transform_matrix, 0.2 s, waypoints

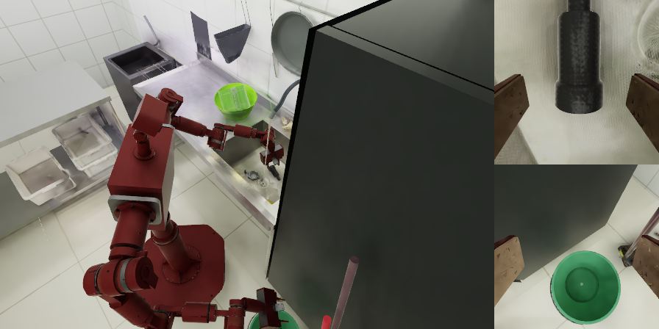R 571 -396 79, 69 1 -72, 4 -100 2, 74. L 621 434 71, 14 -5 -99, -91 -39 -11, 64. Base. Camera 403 -632 1360, 3 64 -77, 100 -5 0
right matrix: 0.724 0.039 0.689 0.571 0.045 -0.999 0.009 -0.396 0.689 0.024 -0.725 0.079; gripper: 0.074
left matrix: 0.385 -0.913 0.136 0.621 -0.918 -0.394 -0.047 0.434 0.097 -0.107 -0.990 0.071; gripper: 0.064
base: 0.000 0.000 0.000

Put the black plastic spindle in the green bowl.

right matrix: 0.724 0.039 0.688 0.571 0.045 -0.999 0.009 -0.396 0.688 0.024 -0.725 0.079
left matrix: 0.376 -0.915 0.143 0.626 -0.920 -0.388 -0.064 0.425 0.114 -0.108 -0.988 0.046
